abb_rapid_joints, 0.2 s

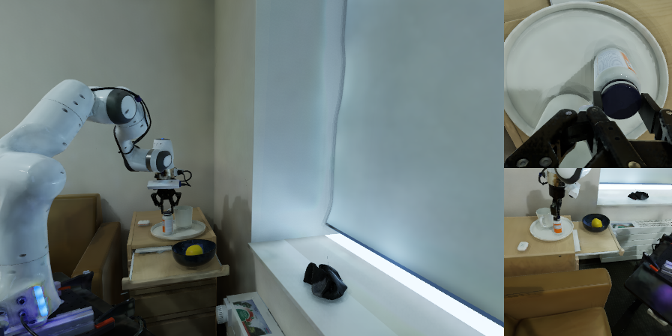R joints 18 42 9 -92 -7 142 -15, 654 319 153, 10 10 -99, -66 75 0, 39. Camera -217 -859 547, 78 61 -13, 61 -79 -1
MoveAbsJ [17.8,42.5,8.5,-92.4,-6.5,142.2,-14.7], vmax, fine, tool0;
g_MoveTo 38.5;

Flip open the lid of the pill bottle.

MoveAbsJ [17.6,41.8,8.7,-93.0,-6.5,142.0,-14.7], vmax, fine, tool0;
g_MoveTo 0.2;
